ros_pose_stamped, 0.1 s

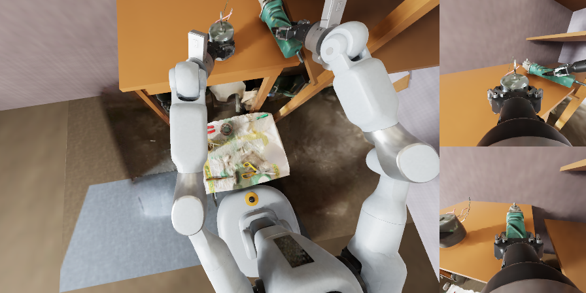R 907 -212 559, 87 10 -48, 11 -99 -1, 67. L 895 31 575, 77 -55 -34, -58 -81 0, 92. Camera 398 174 1022, 20 -5 -98, -26 -97 0
right_pose: {position: {x: 0.9073, y: -0.2120, z: 0.5589}, orientation: {x: -0.860, y: -0.048, z: -0.507, w: 0.031}}
right_gripper: {position: 0.0670}
left_pose: {position: {x: 0.8946, y: 0.0315, z: 0.5749}, orientation: {x: 0.779, y: -0.248, z: 0.549, w: 0.176}}
left_gripper: {position: 0.0917}

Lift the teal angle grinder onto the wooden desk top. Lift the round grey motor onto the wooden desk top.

right_pose: {position: {x: 0.9122, y: -0.2215, z: 0.5526}, orientation: {x: -0.864, y: -0.040, z: -0.502, w: 0.019}}
right_gripper: {position: 0.0264}
left_pose: {position: {x: 0.8976, y: 0.0350, z: 0.5635}, orientation: {x: 0.782, y: -0.248, z: 0.545, w: 0.172}}
left_gripper: {position: 0.0505}
